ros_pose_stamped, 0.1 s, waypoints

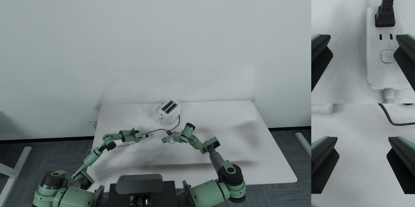R 426 -174 190, 49 16 -85, 46 -88 10, 48. L 521 50 60, 38 -66 -64, -90 -44 -8, 58. Camera -129 -35 1272, 64 -4 -77, -5 -100 2
right_pose: {position: {x: 0.4262, y: -0.1736, z: 0.1896}, orientation: {x: -0.932, y: -0.243, z: -0.270, w: 0.017}}
right_gripper: {position: 0.0480}
left_pose: {position: {x: 0.5209, y: 0.0504, z: 0.0604}, orientation: {x: 0.761, y: -0.493, z: 0.375, w: 0.192}}
left_gripper: {position: 0.0576}

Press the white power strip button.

right_pose: {position: {x: 0.4251, y: -0.1695, z: 0.1878}, orientation: {x: -0.932, y: -0.244, z: -0.269, w: 0.019}}
right_gripper: {position: 0.0497}
left_pose: {position: {x: 0.5249, y: 0.0502, z: 0.0584}, orientation: {x: 0.759, y: -0.496, z: 0.379, w: 0.188}}
left_gripper: {position: 0.0584}
